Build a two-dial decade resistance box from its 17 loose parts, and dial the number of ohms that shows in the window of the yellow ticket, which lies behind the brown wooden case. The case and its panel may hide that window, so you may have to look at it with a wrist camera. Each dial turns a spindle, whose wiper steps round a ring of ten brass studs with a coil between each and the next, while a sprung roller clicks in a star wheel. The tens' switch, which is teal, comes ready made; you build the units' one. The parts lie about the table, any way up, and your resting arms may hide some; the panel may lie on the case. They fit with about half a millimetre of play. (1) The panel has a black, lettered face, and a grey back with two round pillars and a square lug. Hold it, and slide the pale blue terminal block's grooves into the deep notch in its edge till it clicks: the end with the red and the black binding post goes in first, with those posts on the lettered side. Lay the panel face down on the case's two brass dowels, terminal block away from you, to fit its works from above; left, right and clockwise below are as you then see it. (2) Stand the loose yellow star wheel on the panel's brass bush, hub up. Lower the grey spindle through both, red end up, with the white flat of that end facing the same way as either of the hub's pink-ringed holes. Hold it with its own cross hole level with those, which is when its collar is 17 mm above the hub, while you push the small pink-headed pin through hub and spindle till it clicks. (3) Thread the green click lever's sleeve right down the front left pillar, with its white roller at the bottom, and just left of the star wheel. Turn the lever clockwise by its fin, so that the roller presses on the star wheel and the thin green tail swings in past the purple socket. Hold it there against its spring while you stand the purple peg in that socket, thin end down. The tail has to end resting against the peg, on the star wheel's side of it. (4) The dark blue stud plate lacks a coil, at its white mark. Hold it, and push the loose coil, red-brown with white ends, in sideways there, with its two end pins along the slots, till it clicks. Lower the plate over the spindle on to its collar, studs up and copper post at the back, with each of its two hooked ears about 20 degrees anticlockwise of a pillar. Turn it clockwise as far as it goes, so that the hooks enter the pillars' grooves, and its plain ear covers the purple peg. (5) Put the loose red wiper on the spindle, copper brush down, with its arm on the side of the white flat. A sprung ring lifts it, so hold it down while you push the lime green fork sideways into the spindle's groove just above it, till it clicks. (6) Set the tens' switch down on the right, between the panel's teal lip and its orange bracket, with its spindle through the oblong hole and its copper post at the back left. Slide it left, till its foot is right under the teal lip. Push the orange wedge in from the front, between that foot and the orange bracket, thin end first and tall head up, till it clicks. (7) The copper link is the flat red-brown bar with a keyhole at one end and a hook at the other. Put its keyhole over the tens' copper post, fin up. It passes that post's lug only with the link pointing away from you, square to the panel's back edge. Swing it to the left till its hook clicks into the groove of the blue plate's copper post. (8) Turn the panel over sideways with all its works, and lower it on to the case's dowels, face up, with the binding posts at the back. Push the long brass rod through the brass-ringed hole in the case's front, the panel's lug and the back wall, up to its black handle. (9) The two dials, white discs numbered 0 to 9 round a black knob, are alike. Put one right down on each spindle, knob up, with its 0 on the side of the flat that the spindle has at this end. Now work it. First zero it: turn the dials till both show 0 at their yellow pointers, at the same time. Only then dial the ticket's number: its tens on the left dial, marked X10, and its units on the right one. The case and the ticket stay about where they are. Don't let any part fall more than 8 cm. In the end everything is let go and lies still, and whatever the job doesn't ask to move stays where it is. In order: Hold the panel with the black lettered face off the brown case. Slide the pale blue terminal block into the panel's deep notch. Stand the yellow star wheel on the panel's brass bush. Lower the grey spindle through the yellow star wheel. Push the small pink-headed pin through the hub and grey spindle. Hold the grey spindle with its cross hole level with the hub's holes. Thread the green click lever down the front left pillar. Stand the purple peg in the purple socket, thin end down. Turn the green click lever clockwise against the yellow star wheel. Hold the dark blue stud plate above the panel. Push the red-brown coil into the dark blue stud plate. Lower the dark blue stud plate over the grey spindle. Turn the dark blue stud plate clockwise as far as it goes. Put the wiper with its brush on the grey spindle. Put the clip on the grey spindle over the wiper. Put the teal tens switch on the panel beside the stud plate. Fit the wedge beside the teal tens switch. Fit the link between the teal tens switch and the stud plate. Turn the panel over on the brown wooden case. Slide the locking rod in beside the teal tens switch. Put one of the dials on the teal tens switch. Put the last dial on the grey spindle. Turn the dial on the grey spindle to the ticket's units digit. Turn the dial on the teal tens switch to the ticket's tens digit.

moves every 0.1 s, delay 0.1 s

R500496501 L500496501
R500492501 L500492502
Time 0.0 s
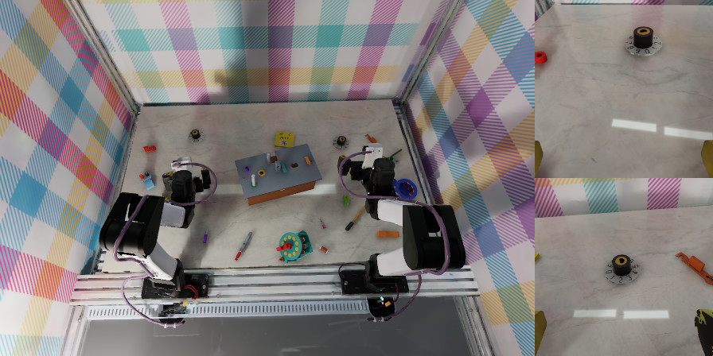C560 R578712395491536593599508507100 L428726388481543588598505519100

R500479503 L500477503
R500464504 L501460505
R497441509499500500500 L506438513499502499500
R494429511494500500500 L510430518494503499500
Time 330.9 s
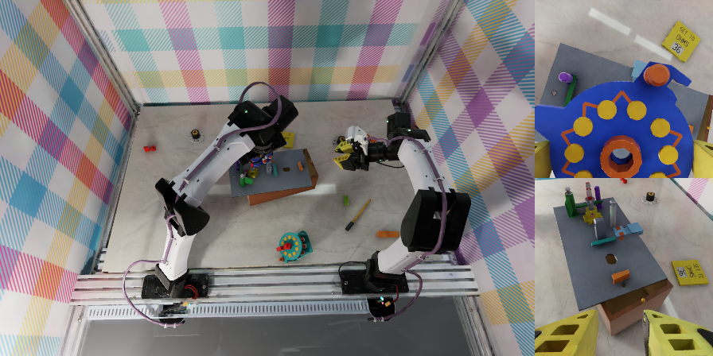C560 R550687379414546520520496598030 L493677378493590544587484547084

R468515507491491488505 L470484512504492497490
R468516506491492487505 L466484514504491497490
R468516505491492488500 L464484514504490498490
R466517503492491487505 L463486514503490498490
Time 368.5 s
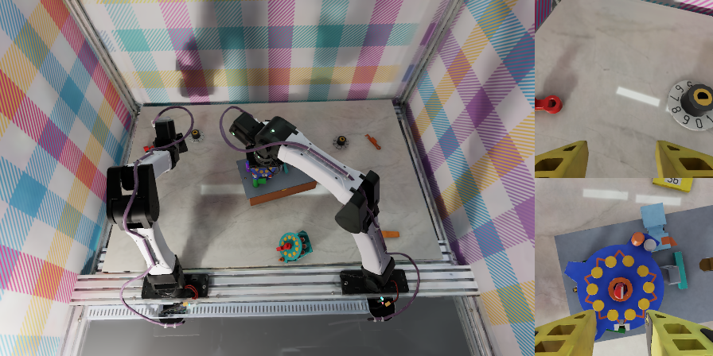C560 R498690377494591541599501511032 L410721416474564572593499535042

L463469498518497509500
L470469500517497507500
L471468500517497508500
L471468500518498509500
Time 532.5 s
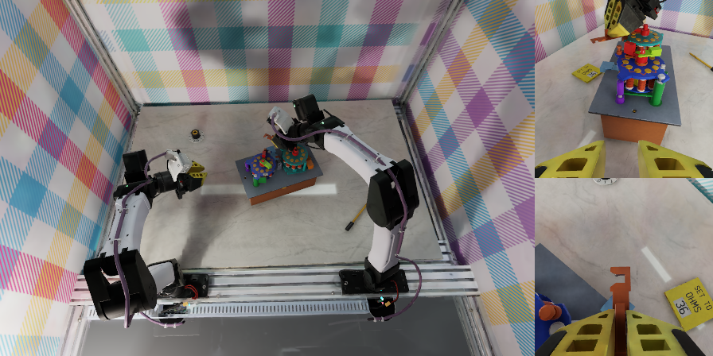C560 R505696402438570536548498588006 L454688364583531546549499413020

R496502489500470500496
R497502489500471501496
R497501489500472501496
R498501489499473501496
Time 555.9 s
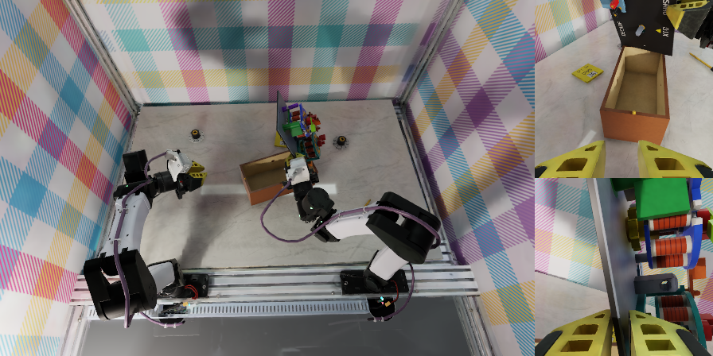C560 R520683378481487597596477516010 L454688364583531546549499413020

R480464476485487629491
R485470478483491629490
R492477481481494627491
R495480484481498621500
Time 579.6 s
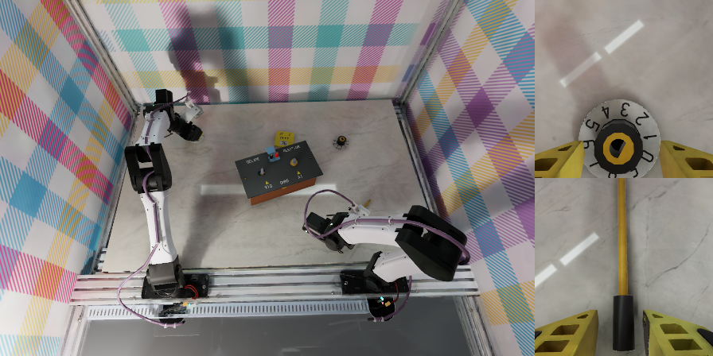C560 R571737341545573552575500434029 L428733437533586540578498438047

R502507500 L498516504498498502500
R503507499 L498516504498498502500
R502505499 L498514503
R500503500 L499507503
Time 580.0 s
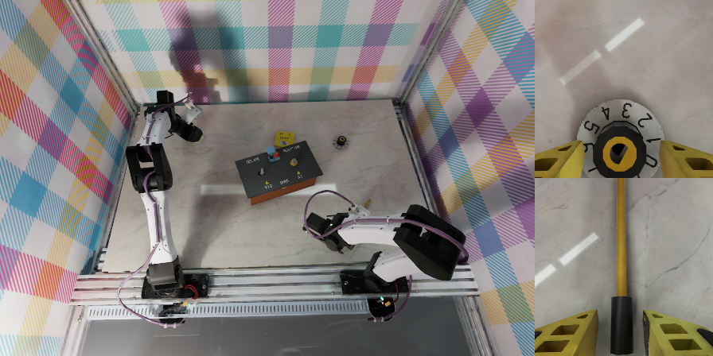C560 R571738341546573551575499434029 L427736437532587538579498439047

L499499503
L499496504
L499497503
hold
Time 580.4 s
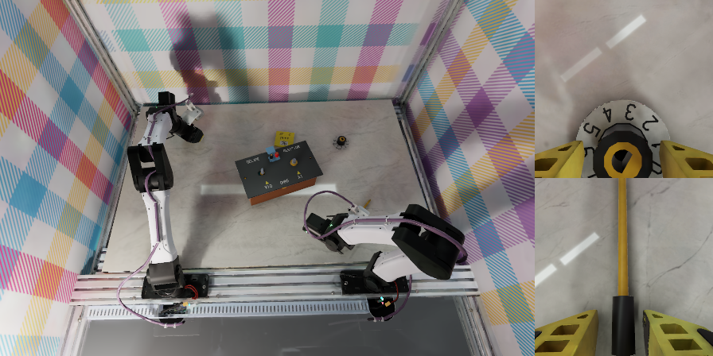C560 R571739341545573552576500435029 L427737438531587539580499439047

hold
L500502499
L500502499
L500501499
L500501499
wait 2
R501500499500500500472 L500501499500500499460
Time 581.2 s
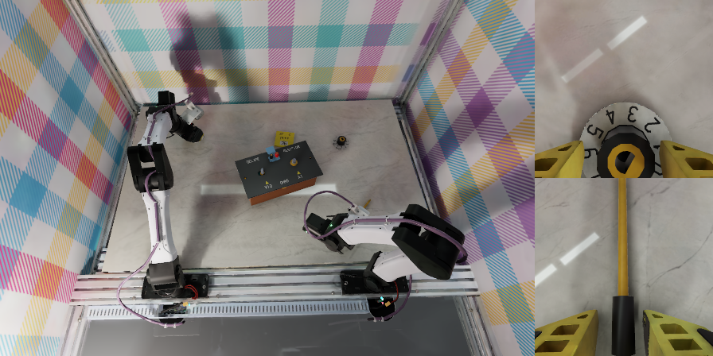C560 R571739341545573552576500435029 L427737438531587539580499439047

R501500499500500500472 L500500499500500499460
R501500499500500500488 L500500499500500500470
R500500500500500501488 L501501499500500500470
R500500500500500501488 L501500499500500500470
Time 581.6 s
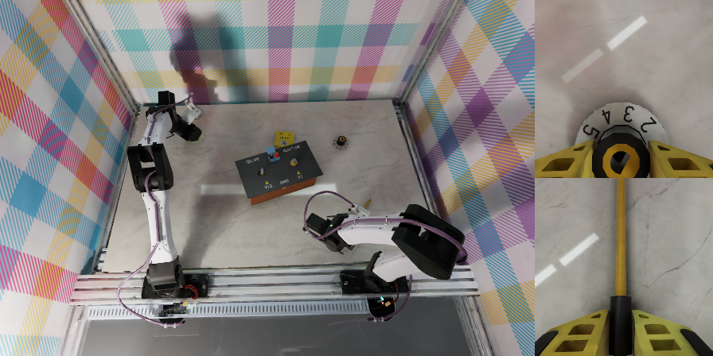C560 R571739341546572552576499435013 L427737438531587539580499439032

hold
hold
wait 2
R498500500 L500501498
R497500500 L500501498
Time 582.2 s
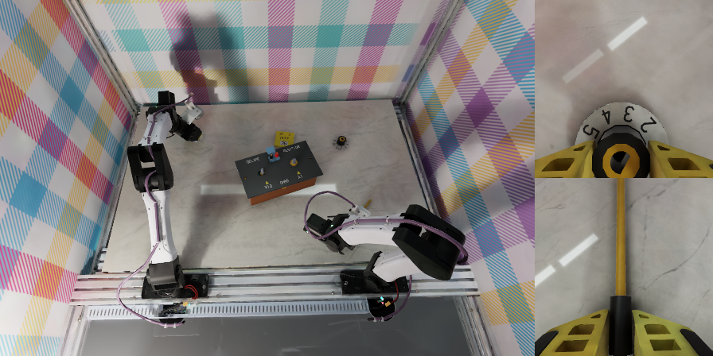C560 R572739341546572552576499435013 L427737439531586540580499439032

R497500500 L500501497
R497500500 L500501497
R497500500 L500501497
R498500500 L500501497
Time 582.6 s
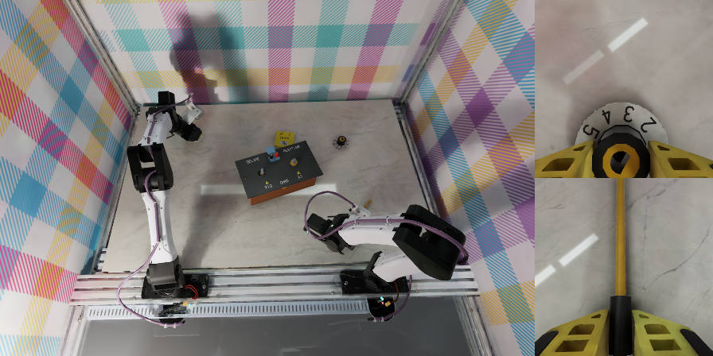C560 R572739341546572552576499435013 L427737439531586540580500439032

R498500500 L500501497
L500501497
L500501497
L500501497
L500501498
R499496501 L500495500
R500492501 L500490502501500500490
R498485501500499500490 L500482503
R498479501 L501475504
R494478500498494497490 L506464501
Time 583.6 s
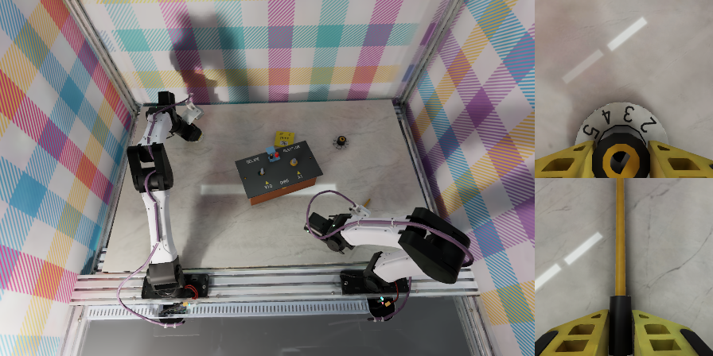C560 R571737342543573553575503434013 L427737438531587539580499439032

R491479499497490496490 L510454500504501500490
R488484498496486495490 L518444498507502499490
R484487498496484495490 L524433495510503499490
R483489499497483496490 L526428493512503498490
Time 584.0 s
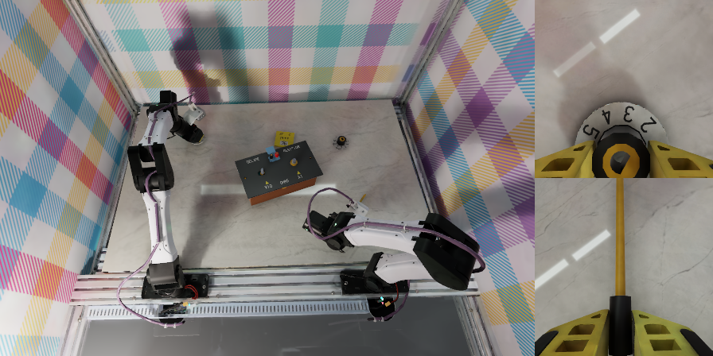C560 R567732342538574556581504441013 L430734434532588534579495439032

R480490499497482496490 L526430491512503498490
R478489499498482497490 L526437489512503497490
R476490500499482497490 L525445488511503497490
R474490500499481498490 L526448486511504496490
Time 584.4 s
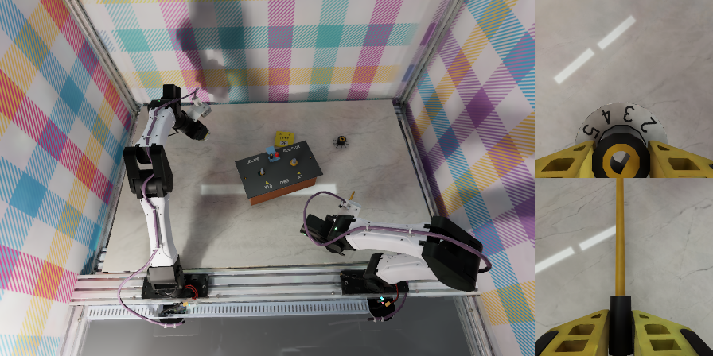C560 R561730341529574560589501455013 L438721427534587535577496436032

R473490500500481499490 L527446488513504495490
R471490501501481501490 L527445488514504495490
R468489501502481502490 L527444486515504494490
R467489501502481502490 L527445484515504494490
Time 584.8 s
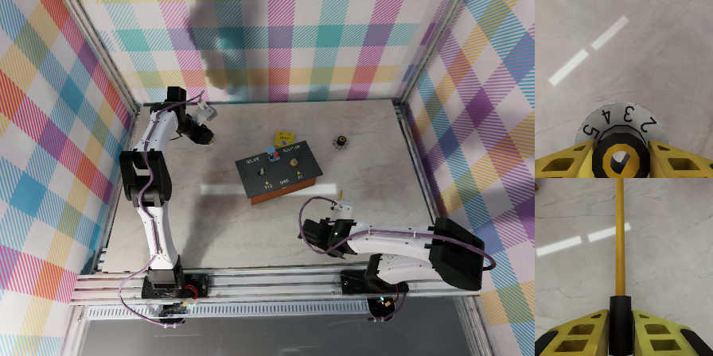C560 R554729340518575564597498474014 L447713416536587534574496433032

R467489500502482502490 L527448483515504493490
R466487499502482503490 L526451481514504493490
R465486498503481503490 L526453480514504493490
R465485498503481504490 L525455479514505493490
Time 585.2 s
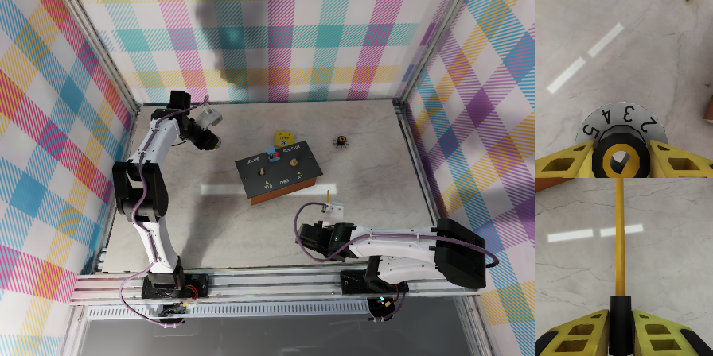C560 R549728338510575565599496490014 L453707406539585536572496430032

R466486497504482504490 L524458477514505492490
R466486497504483504490 L523459476514505492490
R467486497504483504490 L522462476514505492490
R469486497503485504490 L522464475514505492490
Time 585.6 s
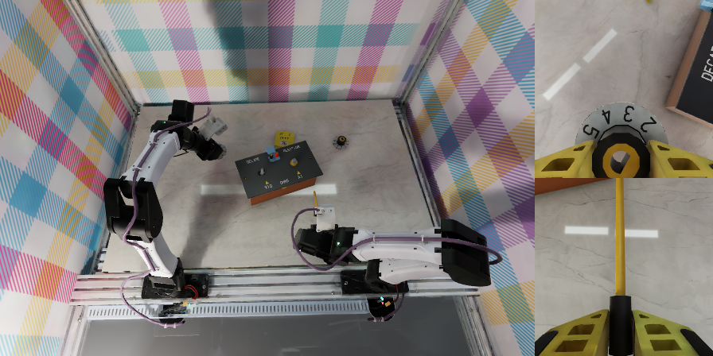C560 R542726336498574567600496507014 L458703394543583536569496427032

R470485497503486504490 L522466474514505492490
R471486497503486504490 L521468474513505491490
R472486498504488505490 L520471474513505491490
R473486498504489506490 L518474473513505491490
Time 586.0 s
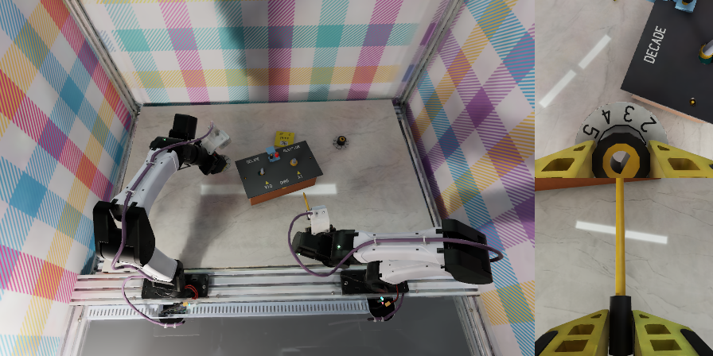C560 R537725334490574566598495520014 L463701381547581536565496424032

R474487498504489506490 L518476473513505491490
R475489501503491505490 L517479472513505491490
R477492504503492505490 L517480473513505490490
R479494505503493505490 L515481479512505491490
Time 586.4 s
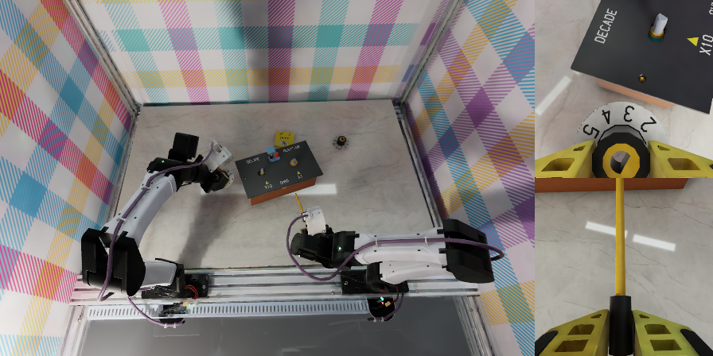C560 R533724334483573566596496529014 L466703367551578536562496422032

R481497507502495505490 L514482483512505491490
R485501508502497504490 L513482488512504491490
R488503509502498503490 L512483490511504491490
R491504507 L512481494511504491490
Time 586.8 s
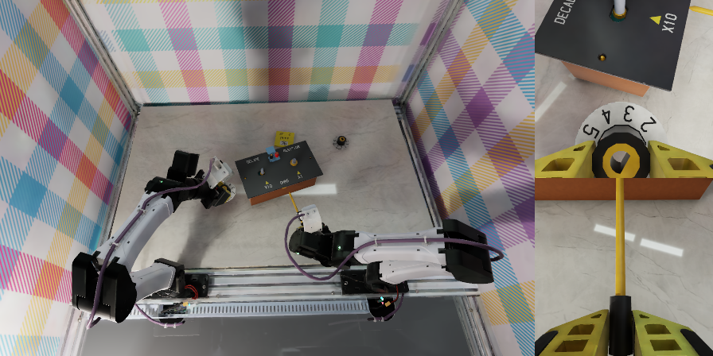C560 R529723335478572566594498533014 L468705356554576536559496420032

R493503504 L512480498511504491490
R493502503 L511480500511503492490
R494502503 L511479501511503492490
R495502503 L510477505511503493490
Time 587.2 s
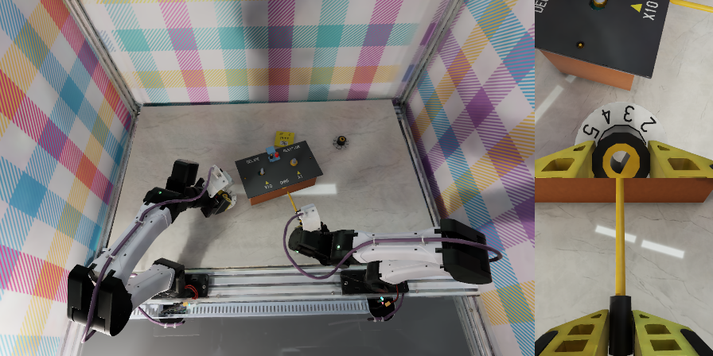C560 R528723335477571566594499534014 L469707351556574536558496418032

R495502502 L510477505510503493490
R496501502 L510478505510503493490
R497500501 L510480503510503493490
R498500501 L510480503510503493490
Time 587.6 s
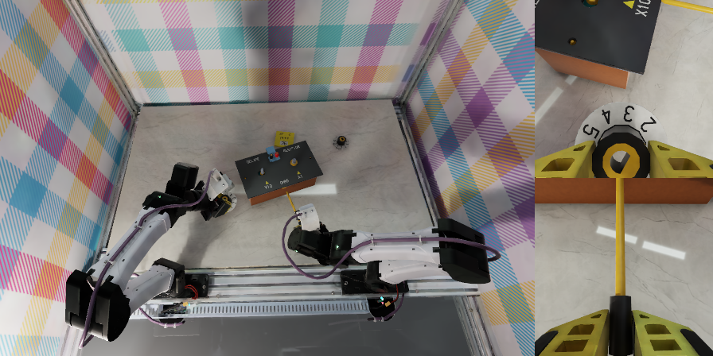C560 R527724336476570567594499535014 L469708349557574536557496418032

L510478507510502493490
L510476509510502493490
L510476511510502493490
L509476511510502493490
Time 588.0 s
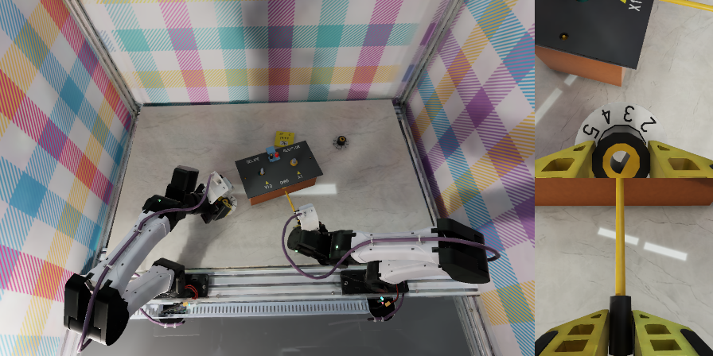C560 R527724336476570567594500535014 L469709348557574536557496418032

L509476511509502493490
L509476510509502493490
L508477510509501494490
L506481509507501496490
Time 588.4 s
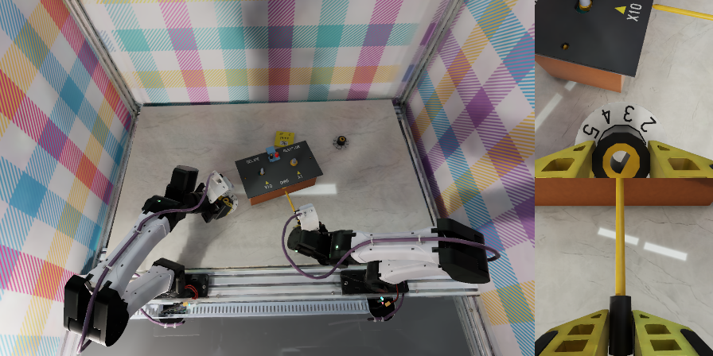C560 R527724336476570567594500535014 L470707349560571537556497417032

L504486507505500497490
L503491505503500499490
L501494503
L500497502
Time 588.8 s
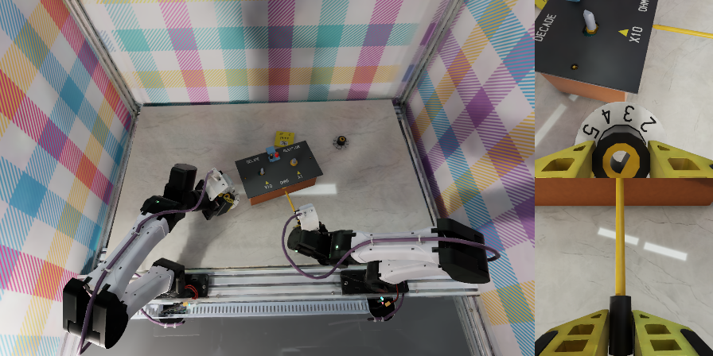C560 R527724336476570567594500535014 L471703351562567541555499417032

hold
hold
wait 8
R500500503
R499499506
